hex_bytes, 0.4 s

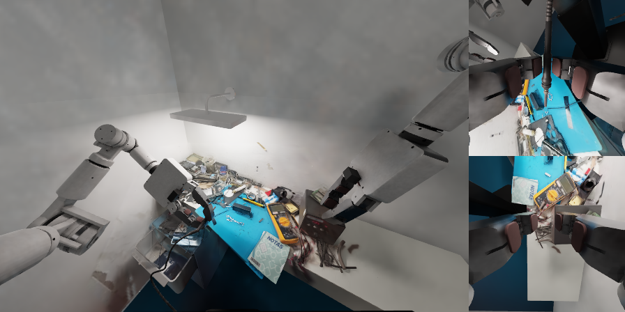R 315 380 290, -21 97 12, 47 -1 88, 48. L -95 457 305, 76 50 -42, -63 74 -25, 25. Base. Camera 580, 0 50 87, 100 0 0

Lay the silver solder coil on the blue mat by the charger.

6FC82476A7F680782E78F7BD75D87E800800800C28800800800
